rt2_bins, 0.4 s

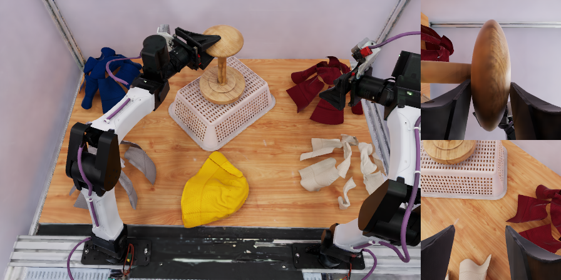R 390 -293 289, 66 66 -34, 70 -71 -1, 60. L 508 26 335, 74 -67 1, -1 0 100, 44. Camera -170 13 951, 51 3 -86, 2 -100 -2

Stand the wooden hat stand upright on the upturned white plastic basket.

0 128 128 128 128 128 128 76 128 128 126 127 129 128 255
